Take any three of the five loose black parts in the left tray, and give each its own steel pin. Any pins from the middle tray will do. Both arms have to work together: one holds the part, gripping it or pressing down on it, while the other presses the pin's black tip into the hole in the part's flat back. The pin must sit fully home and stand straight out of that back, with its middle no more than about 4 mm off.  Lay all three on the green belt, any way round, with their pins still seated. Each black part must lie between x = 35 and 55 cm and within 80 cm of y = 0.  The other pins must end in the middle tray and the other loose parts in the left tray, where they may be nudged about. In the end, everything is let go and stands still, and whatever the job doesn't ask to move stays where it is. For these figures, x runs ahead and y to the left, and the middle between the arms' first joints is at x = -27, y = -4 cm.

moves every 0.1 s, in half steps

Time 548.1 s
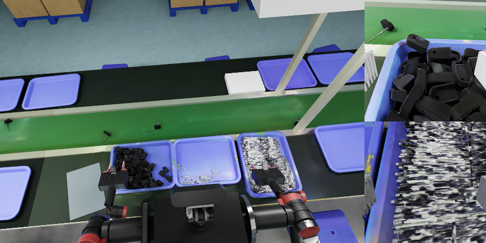C559 R604809360495564577600501506070e628788239 L401805362491537593599497511070e413793225

L509500507500504498500e496502506
L538504521498512496500e480510520
L573504538498524494500e463518541
L606504551498536494500e449524562
L634506549497546494500e437524579
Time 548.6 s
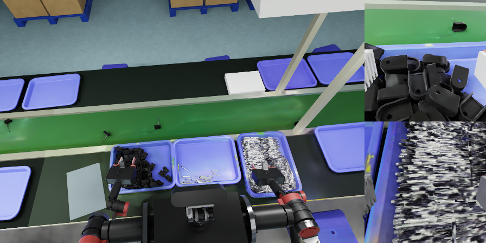C559 R604809360495564577600501506070e628788239 L420805371513537592599492489070e405796235

L651506539492554497500e426518594
L653508521490558503500e419510606
L647520496489562511500e419498608
L629530474487562515500e421486608
L600540456484560519500e423474604
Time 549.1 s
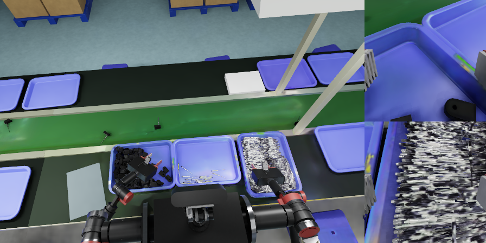C559 R604809360495564577600501506070e628788239 L459811370557549566578494438070e386797261

L567546445484554523500e430466593
L539544445486546523500e439462581
L514540451488538521500e451462564
L499532462491526517500e464470545
L494520479493514509500e480480526
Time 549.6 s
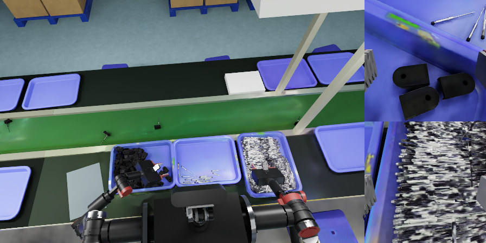C559 R604809360495564577600501506070e628788239 L468820357565566537551497414070e373789279

L495510494498504504500e491492511
L496504500
L496504502
L496504504
L496502502
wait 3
R490502503500496500500e502502504
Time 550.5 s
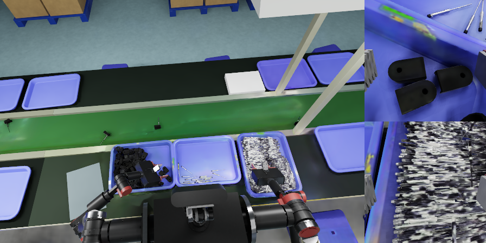C559 R604809360494564577600501506070e628788241 L467822356565567535550497414070e372788280

R457508509500484502500e506510519
R418512515498468506500e513518539
R386516517498456506500e517526560
R360516513500444504500e522526574
R347518501500432502500e529524591
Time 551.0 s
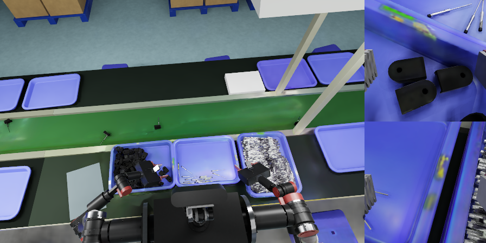C559 R576814363463564567589505545070e632793254 L467822356565567535550497414070e372788280

R348516493502426502500e532520603
R361522479502424498500e533512609
R386524471504424494500e537500613
R414526469505426492500e538490618
R448528476503432492500e539478616
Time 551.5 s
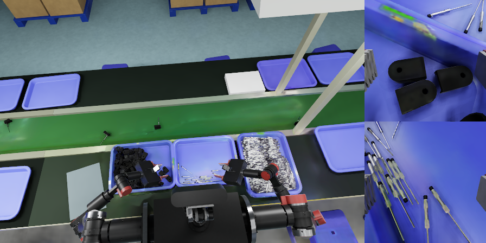C559 R545821355430565528537500593070e642794284 L467822356565567535550497414070e372788280

R477526486505438492500e539468608
R504524498503448492500e538460597
R523518512502458494500e535456585
R534514523502468494500e530454571
R538502529502476496500e525456560
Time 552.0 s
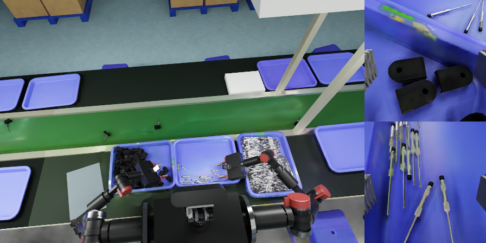C559 R549826356428569499495496600070e651784307 L467822356565567535550497414070e372788280

R536498527502482498500e522462544
R528494526502490498500e516472529
R517496517e509484517
R505500506e504494504
R502500500
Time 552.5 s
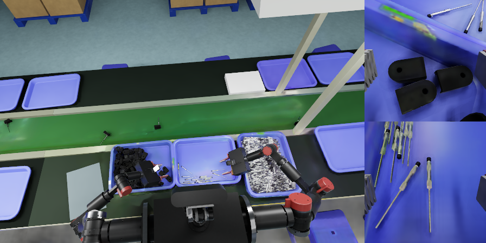C559 R554826361429571495488495599070e654778313 L467822356565567535550497414070e372788280

hold
hold
hold
hold
R500506502500498500460 L502506502500500500460
R500510502500498500460 L502510504500500500460
